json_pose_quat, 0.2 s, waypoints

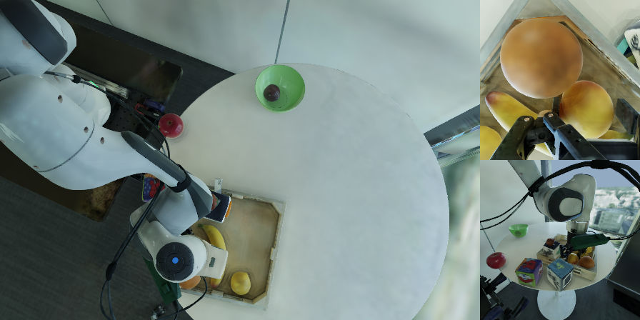R 526 -255 32, 0 0 -100, -78 62 0, 68. Camera 610 -154 977, -8 19 -98, 92 40 0
{"arm": {"position": [0.526, -0.255, 0.032], "rotation": [0.002, 0.435, -0.900, 0.000], "gripper": 0.068}}

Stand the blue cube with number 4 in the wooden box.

{"arm": {"position": [0.526, -0.254, 0.036], "rotation": [-0.001, 0.434, -0.901, 0.001], "gripper": 0.067}}
